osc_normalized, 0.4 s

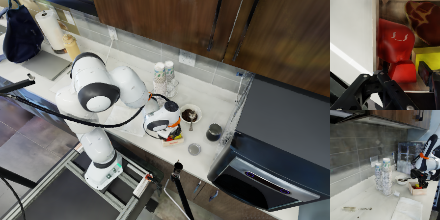R 308 -212 46, -1 0 -100, 74 -68 -1, 53. Camera -139 -475 1106, 47 31 -82, 56 -83 0

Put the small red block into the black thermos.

[0.002, 0.000, 0.000, -0.003, -0.004, -0.012, 0.79]
